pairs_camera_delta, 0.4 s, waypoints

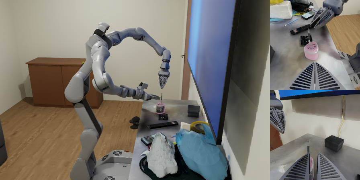R 185 62 1950, 81 17 56, 50 31 -81, 19. L 237 -23 2125, -18 92 -35, -96 -10 25, 0. Base. Camera 887, 0 -94 -34

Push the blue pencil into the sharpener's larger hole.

R: position x=+6 y=-23 z=-39 rotation rx=-12.3 ry=-8.1 rz=+19.3 grip=+1 | L: position x=+0 y=+0 z=+0 rotation rx=+0.0 ry=-0.1 rz=+0.1 grip=+1 | base forward=+0 left=+0 turn_left=+0.0
